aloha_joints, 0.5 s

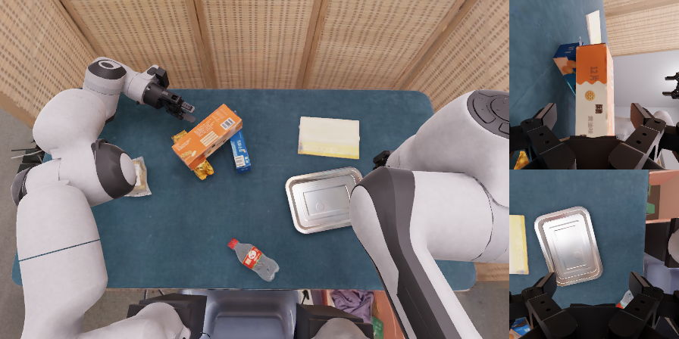R joints 0 -41 1 -154 0 113 45, 329 -245 315, 0 -2 -100, -100 -2 0, 85. L joints 20 76 -2 -47 -54 68 5, 638 236 91, -33 -92 -24, -16 -19 97, 85. Camera 163 -7 873, 36 3 -93, 8 -100 0
[0.342, 1.319, -0.035, -0.829, -0.934, 1.192, 0.083, 1.00, -0.005, -0.712, 0.019, -2.690, -0.003, 1.979, 0.785, 1.00]

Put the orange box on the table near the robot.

[0.261, 1.141, -0.037, -1.191, -0.955, 1.369, 0.193, 1.00, -0.005, -0.712, 0.019, -2.690, -0.003, 1.979, 0.785, 1.00]
